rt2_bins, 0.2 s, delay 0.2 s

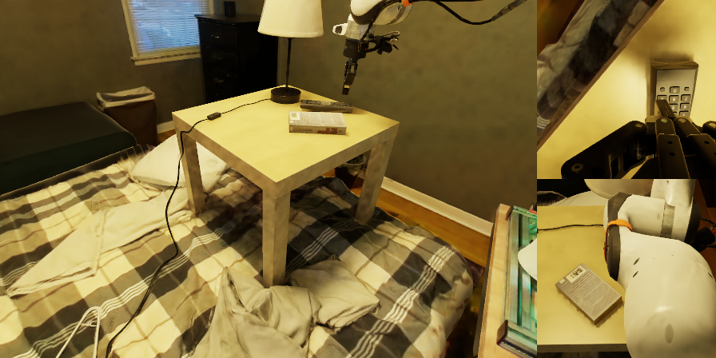R 662 -202 66, 6 3 -100, -46 89 0, 0. Camera 276 764 372, 49 -66 -56, -80 -60 1

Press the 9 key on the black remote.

0 130 130 126 128 128 128 254
